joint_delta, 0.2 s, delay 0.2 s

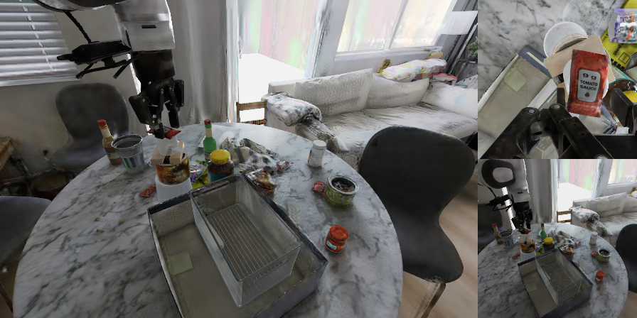R joints -45 5 38 -115 -3 120 71, 566 -80 277, 0 0 -100, 97 23 0, 48. Camera 298 -462 504, 67 46 -58, 57 -82 1

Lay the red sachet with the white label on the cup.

R499491498495505501494501
